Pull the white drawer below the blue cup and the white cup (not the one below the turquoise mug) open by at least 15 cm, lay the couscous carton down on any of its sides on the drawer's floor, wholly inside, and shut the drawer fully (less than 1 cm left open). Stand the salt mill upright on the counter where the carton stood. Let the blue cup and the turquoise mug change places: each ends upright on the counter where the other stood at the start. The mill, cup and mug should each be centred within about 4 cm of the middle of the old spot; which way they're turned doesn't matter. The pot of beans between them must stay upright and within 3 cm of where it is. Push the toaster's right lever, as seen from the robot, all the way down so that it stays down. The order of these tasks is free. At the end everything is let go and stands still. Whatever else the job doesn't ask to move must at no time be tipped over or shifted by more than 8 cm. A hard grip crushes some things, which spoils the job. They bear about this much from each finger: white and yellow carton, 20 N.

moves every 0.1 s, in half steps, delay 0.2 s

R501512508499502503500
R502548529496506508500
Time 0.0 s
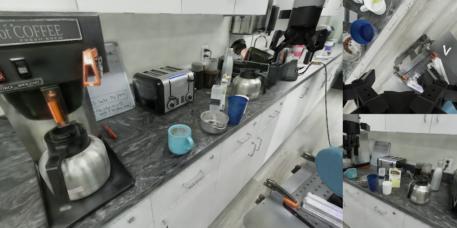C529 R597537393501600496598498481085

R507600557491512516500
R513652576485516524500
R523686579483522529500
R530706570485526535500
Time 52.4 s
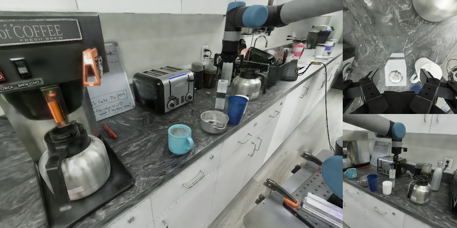C529 R565565461500600500594500465070

R486522484
R486524484
R492516490
R496516495
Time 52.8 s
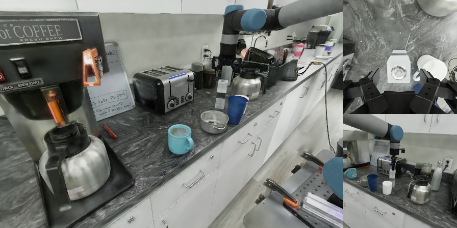C529 R563568458500600500594500465070

R499518498
R499524496
R499524496
R497522499
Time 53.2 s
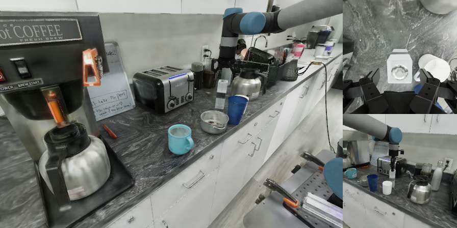C529 R563570457500600501594500465070

R497522499
R499522498
R499522498
R499520498
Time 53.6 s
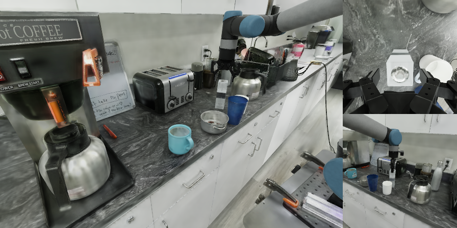C529 R562573457500600501594500465070

R499520498
R499518498
R499518498
R499516498
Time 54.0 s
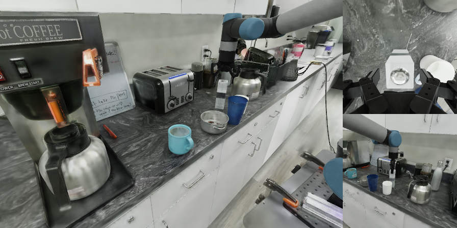C529 R562575457500600501594500465070

R499516498
R499514498
R499512498498498501460
R499510498498498501460
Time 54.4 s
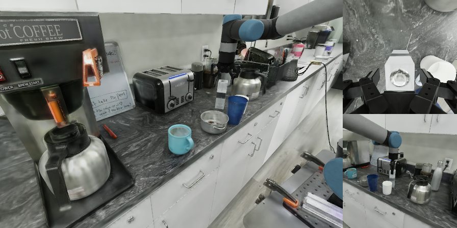C529 R562576457500600501594500465070

R499508498497498499460
R500508500497500499475
R501504497497500499487
R502504499500500500487
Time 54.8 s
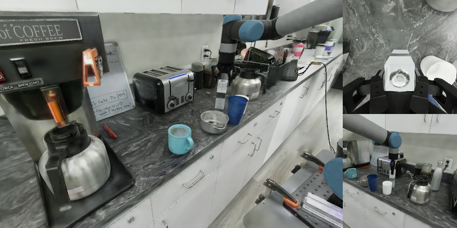C529 R562576457500600500594500466043

R501504497500500500487
R500504500
R500504500
R500504500
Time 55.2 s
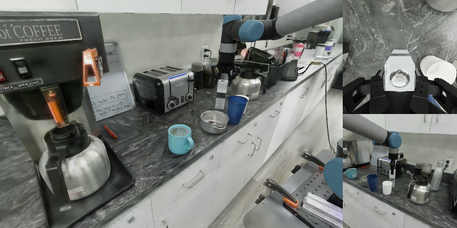C529 R562576457500600501594500466043

hold
R499494498
R499484498
R500484500
R501490502
R501496502
R501496502
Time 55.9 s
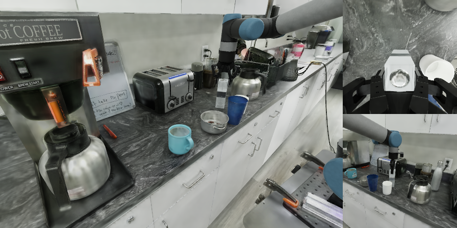C529 R562575457500600500594500466043

R500496500
R500496500
R500496500
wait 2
R508498510
R515498520
R519500523
R517504519
R516510516
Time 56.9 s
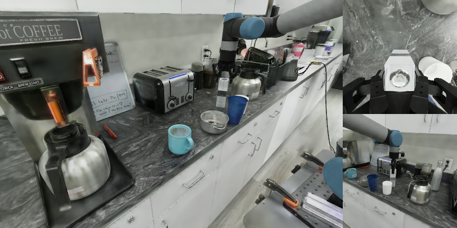C529 R564574459500600500594500466043

R510514511
R504516507
R501512502498500501527
R501510502498500501527
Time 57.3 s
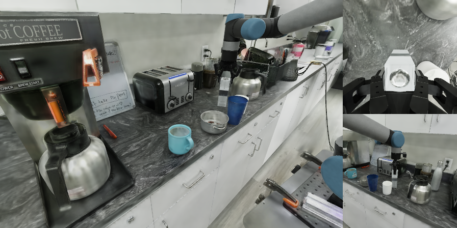C529 R566575461500600501594500466043

R500506500497500499527
R500506500499500498518
R500506500499500498506
R500506500
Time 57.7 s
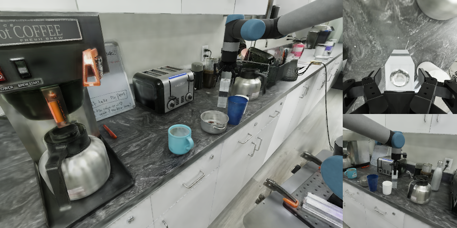C529 R567575461500600500594500466070

R499504498
hold
hold
hold
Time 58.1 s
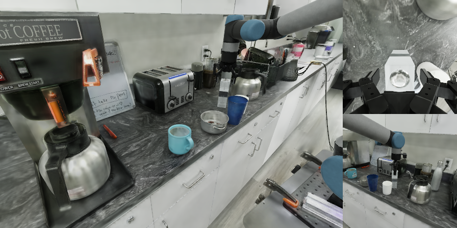C529 R567576461500600500594500466070

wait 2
R498488501
R500476500
R500466500
R500464500
R501470502
R501468502
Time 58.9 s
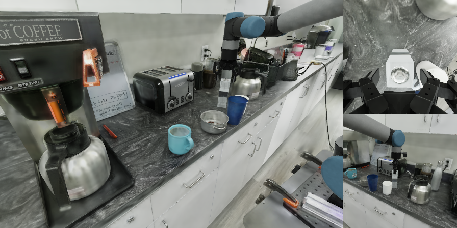C529 R566572461501600499594499466070

R500466500
R501458502
R501458502
R501464502
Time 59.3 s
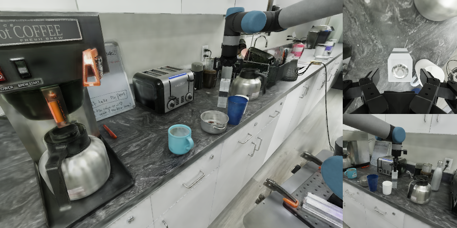C529 R566568461501600499594499466070

R500478500
R500488500
R500492500
R502492499
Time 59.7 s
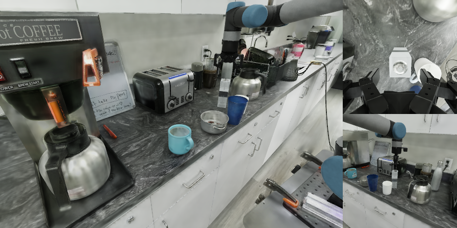C529 R566564461501600499594499466070

R502492499
R500494500
hold
hold
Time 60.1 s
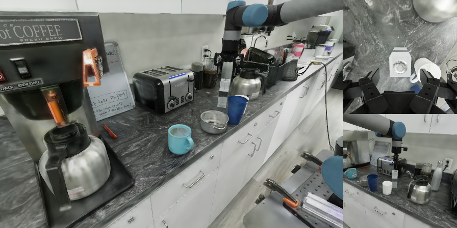C529 R566563461500600500594500466070

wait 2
R503500490
R513500464501498504500
R523502425500494506500
R533508387501492508500
R537518362503490508500
R541530348503490509500
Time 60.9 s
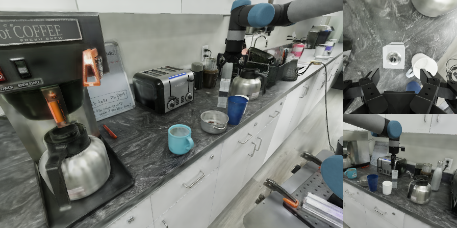C529 R569563453498600500595502468070

R537538350503490509500
R533542362503492508500
R525540388502492506500
R517530426501496504500
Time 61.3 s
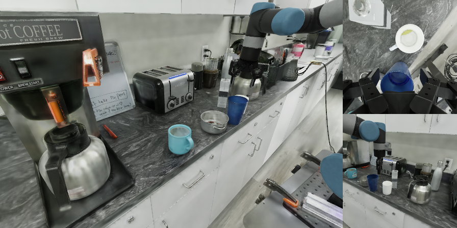C529 R576570424492600502596508475070

R508516468
R502506493
hold
hold
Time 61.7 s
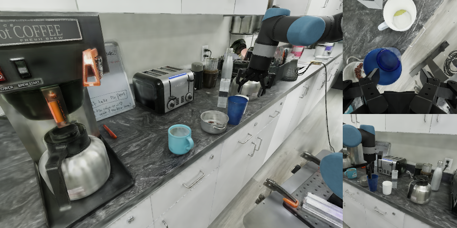C529 R578573414491600502597510476070

hold
R500514500500500500468
R499526498500500500468
R499528498500500500468
R499526498500500500483
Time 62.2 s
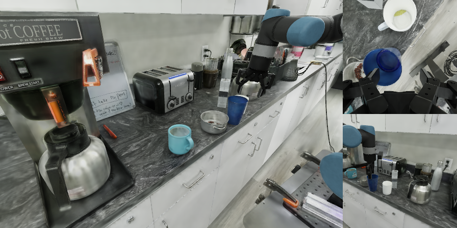C529 R578575415490600503597510476055

R499526498
R499528498
R499520498
R499518498
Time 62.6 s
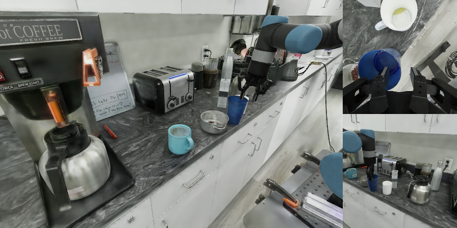C529 R578579415490599503597510476038

R499518498
R499520498
R499518498
R499518498
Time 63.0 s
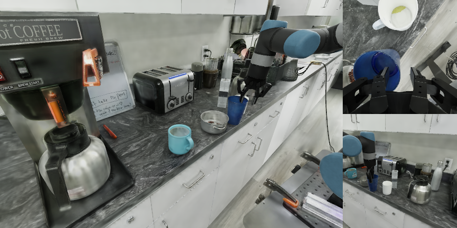C529 R578582415490599503597510476038

R499514498
R499508498498498501462
R499502498498498501462
R499502498498500501462
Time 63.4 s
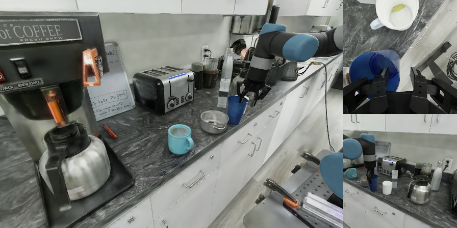C529 R578584414490599503597510477038

R498502501500500500477
R498500501500500500492
R500502500500500500495
R501502497499500498495
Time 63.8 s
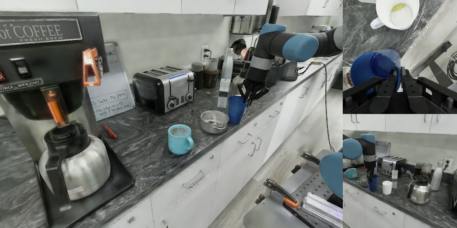C529 R578584415490599503597510477005

R499502498499500498495
hold
hold
hold
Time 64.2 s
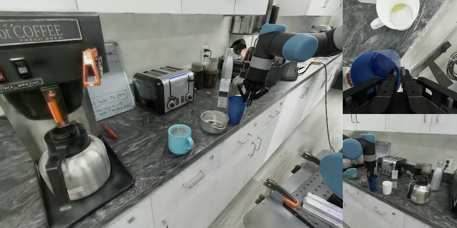C529 R578584414491600503597510477005

hold
R501490497
R501478497
R500466500
R499472503
R499482503
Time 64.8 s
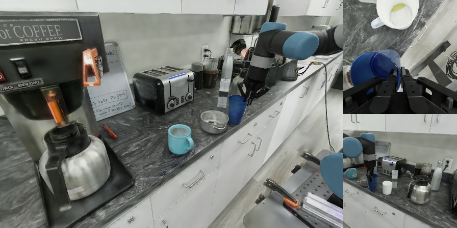C529 R578582414491600502597509477005

R500492500
R500494500
R499494503
R499494503
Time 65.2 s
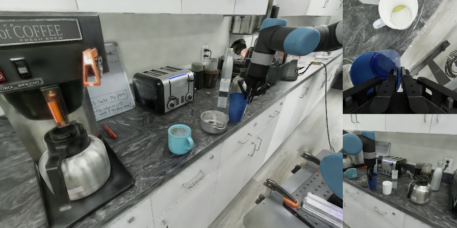C529 R578580414491600502597509477005

R499496503
R500496500
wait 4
R488496515
R459488552
R415484597
R377488627
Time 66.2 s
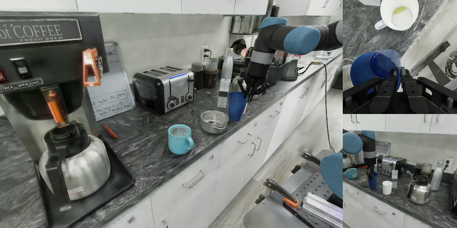C529 R577579416491600502597510477005

R358502629
R364514610
R403518574
R452512533
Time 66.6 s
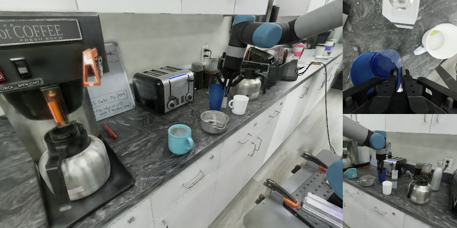C529 R553577439491600503597510477005

R489506506
hold
hold
hold
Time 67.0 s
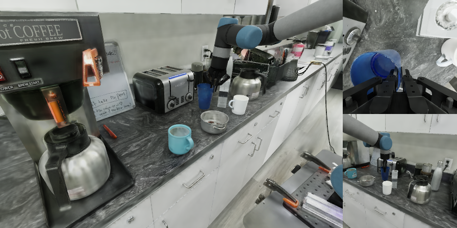C529 R547579443491600502597510477005

hold
R500514500
R500526500
R500528500
R500522500
R500518500
R499514498500500500533
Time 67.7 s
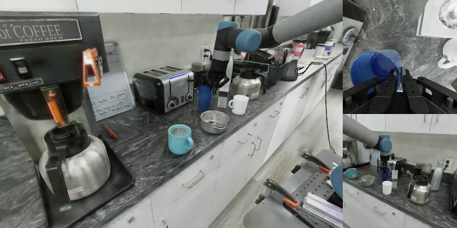C529 R547582444491600502597510477005

R501510497500500500533
R501506497500500500533
R502504499500500500522
R500502500500500500510
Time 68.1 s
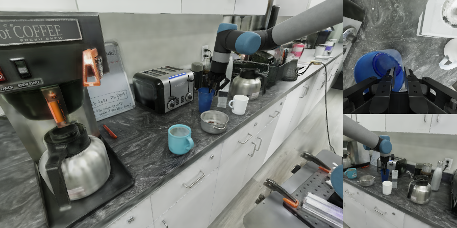C529 R547584443491600503597510477028

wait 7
R500490500
R500476500
R500466500
R501462502
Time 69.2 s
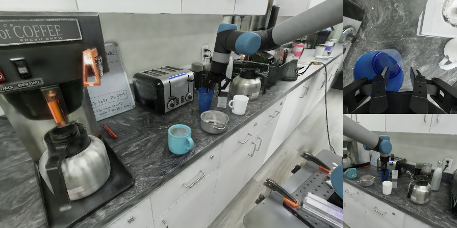C529 R547583443491600502597510477038

R501464502
R501462502
R499462503
R499458503
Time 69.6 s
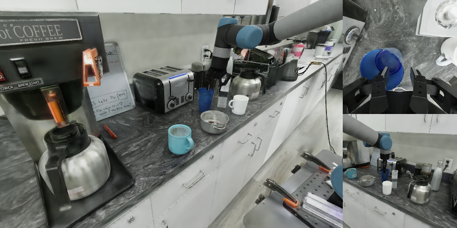C529 R547578443491600502597509477038

R499458503
R500460500
R501472502
R501484502
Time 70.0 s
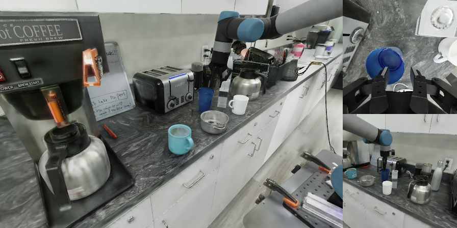C529 R547572443491600502597509477038

R499492503
R499492503
R499492503
R498492501
R500496500
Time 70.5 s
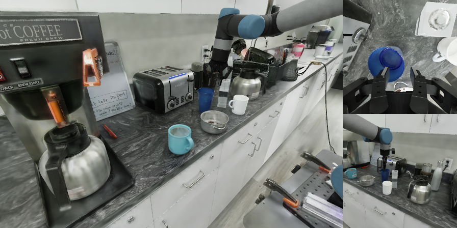C529 R547570443491600502597510477038

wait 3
R491500492
R466506474497504499500
R428512444497508497500
R394520412494512496500
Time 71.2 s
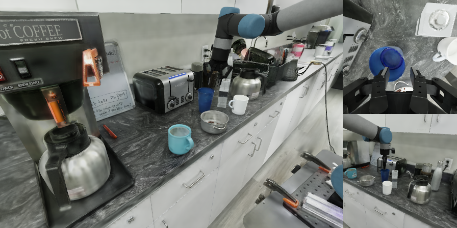C529 R545570442491600502597510476038

R369526382496514495500
R358532357496518495500
R357536338496518493500
R366538324496520493500
